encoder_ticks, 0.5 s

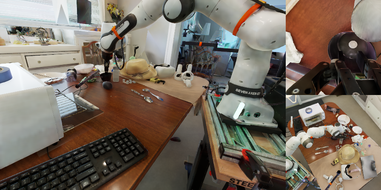R joints -7 61 -11 -65 2 141 -42, 795 -231 65, 21 -20 -96, -45 85 -28, 29. Camera 248 651 356, 25 -87 -42, -95 -31 8
1967,2740,1919,1305,2069,3650,1575,29

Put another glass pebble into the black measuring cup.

1992,2527,1906,1128,2063,3571,1600,29
